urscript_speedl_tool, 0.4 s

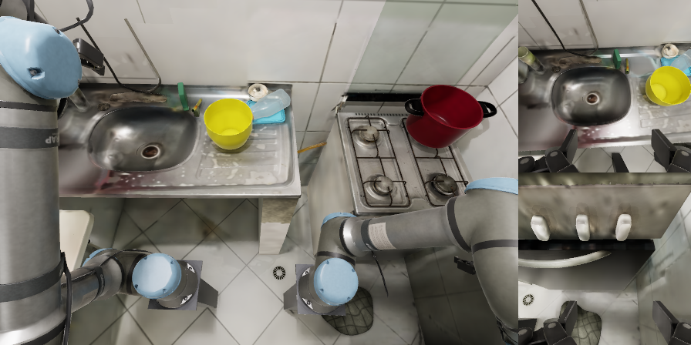R 805 1004 199, -1 85 53, 100 1 1, 88. L -371 389 465, 2 90 44, 100 -1 -4, 88. Camera 1642, 2 87 49, 100 -2 0

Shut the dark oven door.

halt
